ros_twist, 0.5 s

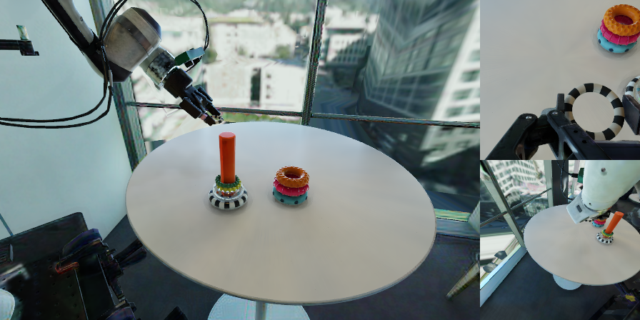R 590 166 179, 49 -54 -68, -75 -66 -2, 60. Camera 212 -419 417, 55 68 -48, 78 -63 1

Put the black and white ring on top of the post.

twist: {linear: {x: -0.062, y: -0.202, z: 0.039}, angular: {x: 0.00, y: 0.00, z: 0.00}}
gripper: {position: 0.020}
